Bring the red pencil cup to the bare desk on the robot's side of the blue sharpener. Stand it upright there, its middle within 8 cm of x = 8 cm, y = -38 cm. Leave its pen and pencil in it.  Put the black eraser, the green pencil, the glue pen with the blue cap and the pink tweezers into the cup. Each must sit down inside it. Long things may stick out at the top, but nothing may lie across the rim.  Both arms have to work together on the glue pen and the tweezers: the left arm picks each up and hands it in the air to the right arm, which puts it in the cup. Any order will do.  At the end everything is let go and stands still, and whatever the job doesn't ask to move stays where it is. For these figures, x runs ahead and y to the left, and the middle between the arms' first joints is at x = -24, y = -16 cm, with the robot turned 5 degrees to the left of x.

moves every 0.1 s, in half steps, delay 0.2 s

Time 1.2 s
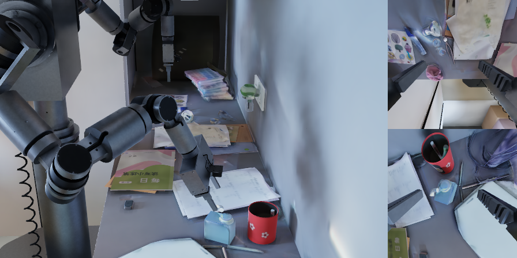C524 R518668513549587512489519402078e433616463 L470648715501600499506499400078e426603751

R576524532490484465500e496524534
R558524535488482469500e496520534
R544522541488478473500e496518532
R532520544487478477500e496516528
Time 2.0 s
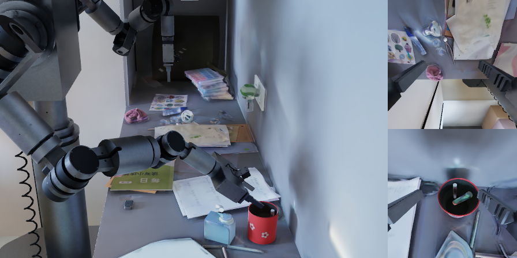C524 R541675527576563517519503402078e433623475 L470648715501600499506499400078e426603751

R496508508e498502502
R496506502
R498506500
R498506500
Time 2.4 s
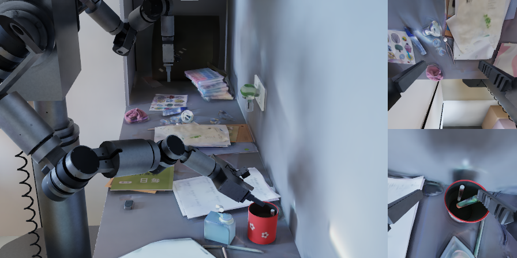C524 R541677530577561519524500403078e433624477 L470648715501600499506499400078e426603751

R496506500
R496506500
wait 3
R502512502500500500495
R506522506500500500495
R507524510500498500489
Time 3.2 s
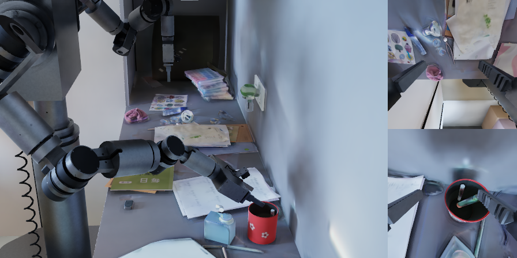C524 R541677530577561519524500403076e433624478 L470648715501600499506499400078e426603751

R510526509500498500489
R510526509500500500489
R507524510500498500489
R508524508500498500489
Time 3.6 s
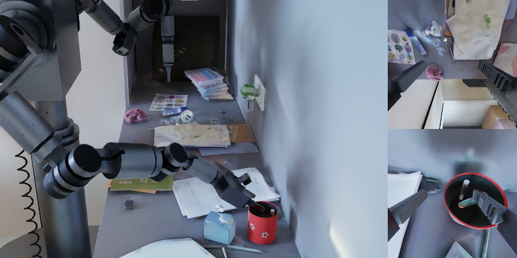C524 R543684531577561519524500403060e433625482 L470648715501600499506499400078e426603751

R506520506500500500489
R504510504500500500489
R500502502500500500489
R500500500500500500489
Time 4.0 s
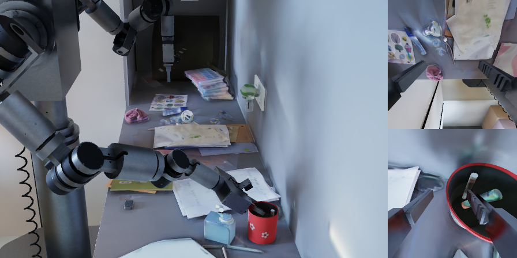C524 R544688533576561520525500403045e434625486 L470648715501600499506499400078e426603751

R500500500500500500489
R500500500502500500489
R500500500500500500489
R500500500500500500489
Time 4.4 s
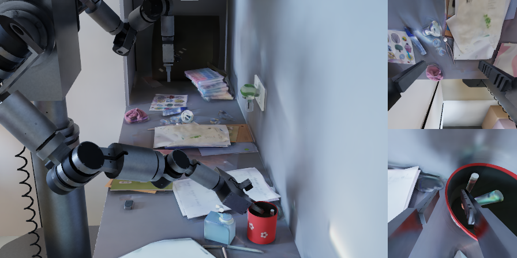C524 R544688533576561520526500403027e434625486 L470648715501600499506499400078e426603751

R500498500500500500489
R500500500500500500490
R500500500500500500493
R500500500500500500495
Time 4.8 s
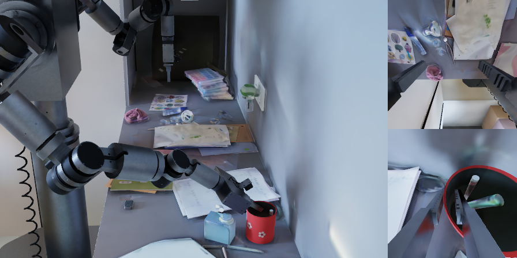C524 R544688533576561520525500403010e434625486 L470648715501600499506499400078e426603751

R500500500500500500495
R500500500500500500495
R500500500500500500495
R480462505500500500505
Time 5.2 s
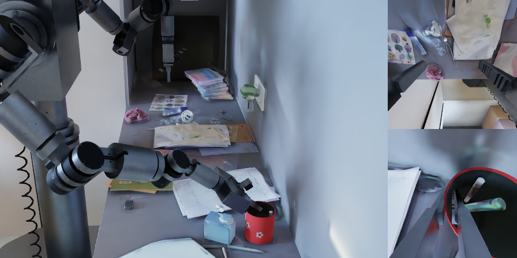C524 R544688533577561520525500403007e433625486 L470648715501600499506499400078e426603751

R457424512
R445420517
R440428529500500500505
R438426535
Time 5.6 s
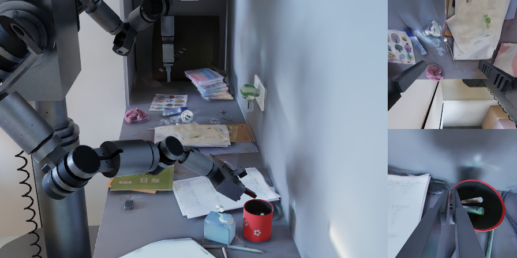C524 R538677536577561521525501403003e432625480 L470648715501600499506499400078e426603751

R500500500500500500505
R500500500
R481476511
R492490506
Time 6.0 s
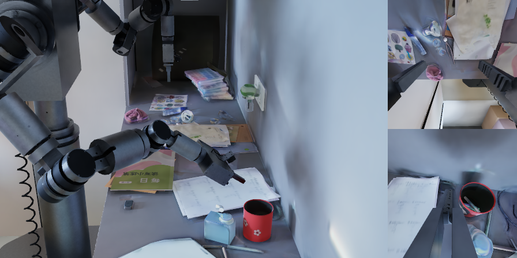C524 R531669539576561520525501403000e430625477 L470648715501600499506499400078e426603751

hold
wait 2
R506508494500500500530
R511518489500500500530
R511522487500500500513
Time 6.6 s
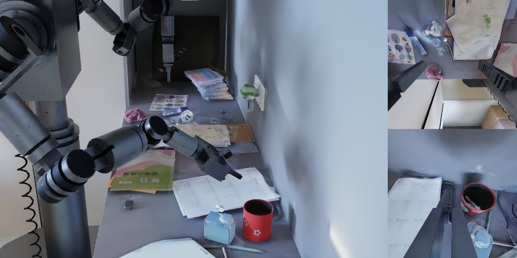C524 R530668540577561521526501403017e430625477 L470648715501600499506499400078e426603751

R513522487
R513522487
R511518489
R510518493500498500500
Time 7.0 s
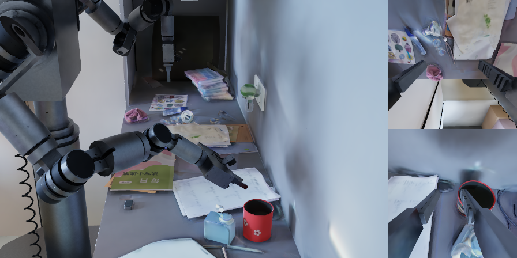C524 R532672538577561521526501403030e430626477 L470648715501600499506499400078e426603751

R512522493
R512522493
R510520495
R510520495
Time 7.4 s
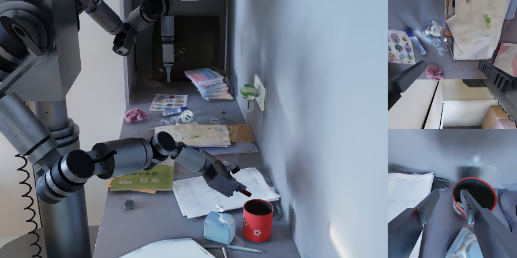C524 R535677535576561521526500404030e430626477 L470648715501600499506499400078e426603751

R510518495
R506512496
R506512498
R506514502
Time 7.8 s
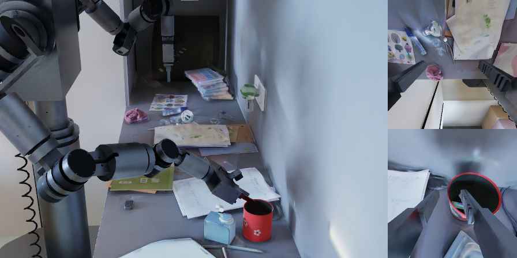C524 R537681534576561521526500404030e430626478 L470648715501600499506499400078e426603751

R506512502
R506510502
R506508502
R504508502
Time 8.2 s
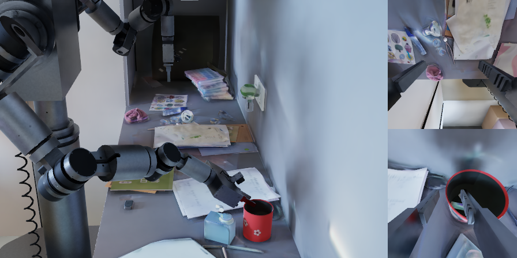C524 R538684534576561521526500404030e431626480 L470648715501600499506499400078e426603751

R504508502
R504508502
R502506502
R502506502
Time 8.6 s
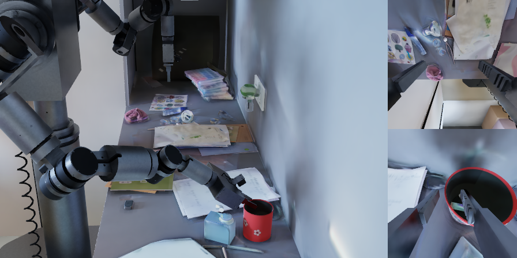C524 R539685534576561521526500404030e431626482 L470648715501600499506499400078e426603751

R502506502
R504504500
R504504500
R502504500
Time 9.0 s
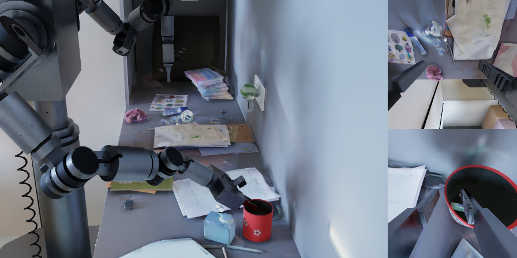C524 R540686534576561521526500404030e431626483 L470648715501600499506499400078e426603751

R502504502
R502504502
R502504500
R502504500
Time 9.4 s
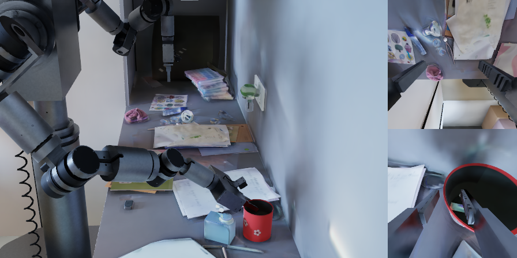C524 R540687534576561521526500404030e431627484 L470648715501600499506499400078e426603751

R502504502
R502504502
hold
R502502500
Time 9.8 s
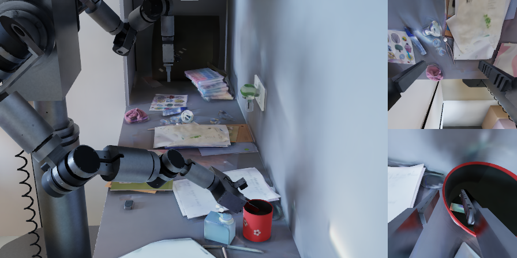C524 R540688535576561521527500404030e431627485 L470648715501600499506499400078e426603751

R502502500500500500493
R500502502500500500493
R500500500500500500486
R500500500500498500486
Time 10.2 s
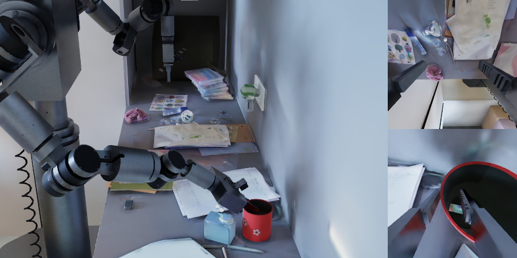C524 R541689535576561521527500404026e432627485 L470648715501600499506499400078e426603751

R500500500500500500490
R500500500500500500492
R500500500500500500494
R500500500500500500495
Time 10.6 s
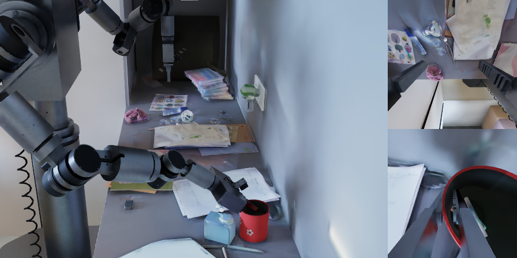C524 R541689535576561521527500404009e432626485 L470648715501600499506499400078e426603751

R500500502500500500495
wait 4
R500458500
R500416500
R494406502
R483410509
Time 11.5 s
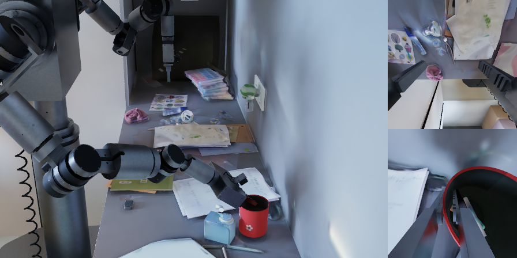C524 R540682536576561522527501404009e433625483 L470648715501600499506499400078e426603751

R467418522
R454428533
R448432539
R448430539
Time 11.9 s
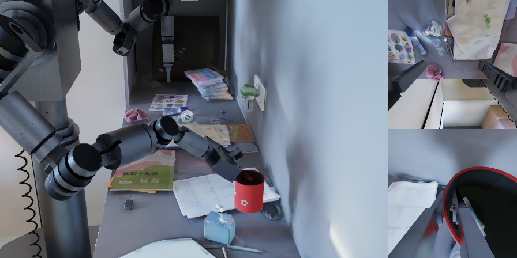C524 R535664539576561521527501404008e435622477 L470648715501600499506499400078e426603751

R448430539
R448430541
R448430541
R450432539
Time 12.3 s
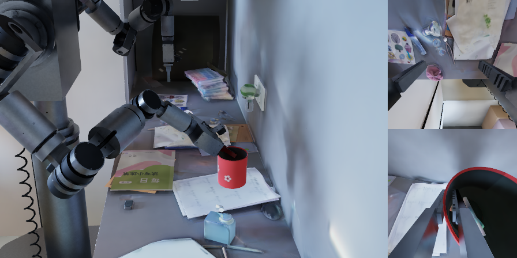C524 R522648548576562521527500404008e436621479 L470648715501600499506499400078e426603751

R471460522
R494492506
hold
hold
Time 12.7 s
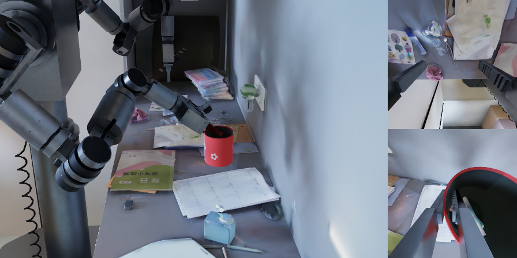C524 R516638554576561522527500404008e438621483 L470648715501600499506499400078e426603751

R498510496e492504492
R485540485498498494493e472518470
R461578478497492490493e441532445
R427608476496486492493e420534427
R387626484496478496493e404528418
